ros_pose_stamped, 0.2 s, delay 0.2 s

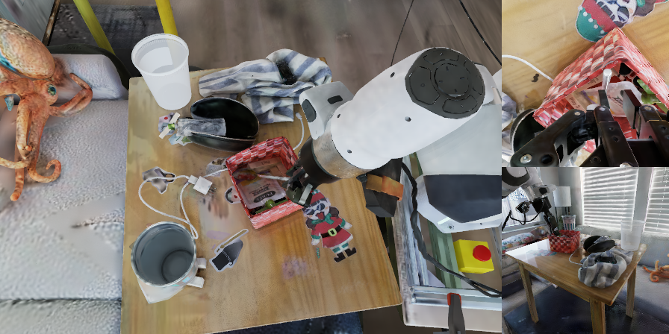R 407 99 98, 30 -14 -94, 26 96 -6, 22. Camera 461 357 649, 3 -45 -89, -100 -7 0
pose: {position: {x: 0.4071, y: 0.0987, z: 0.0979}, orientation: {x: 0.127, y: 0.978, z: -0.052, w: 0.159}}
gripper: {position: 0.0219}

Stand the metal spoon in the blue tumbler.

pose: {position: {x: 0.4124, y: 0.0884, z: 0.0786}, orientation: {x: 0.133, y: 0.972, z: -0.068, w: 0.182}}
gripper: {position: 0.0218}
